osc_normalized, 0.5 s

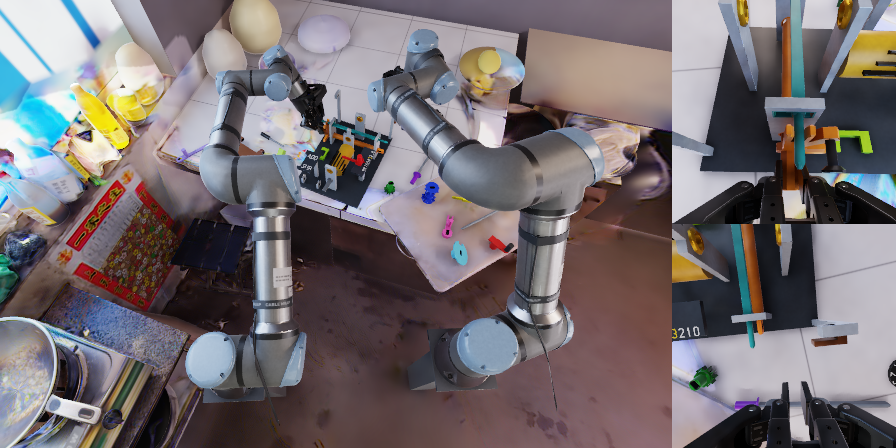R 715 -231 153, 1 -1 -100, 84 -55 1, 15. L 813 51 47, -21 -43 -88, -89 46 -1, 18. Camera -122 18 1068, 47 0 -89, -4 -100 -2

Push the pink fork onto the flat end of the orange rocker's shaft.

[0.000, 0.000, 0.000, 0.000, 0.000, 0.000, 0.64, -0.010, -0.019, 0.000, 0.000, 0.000, 0.000, 1.00]
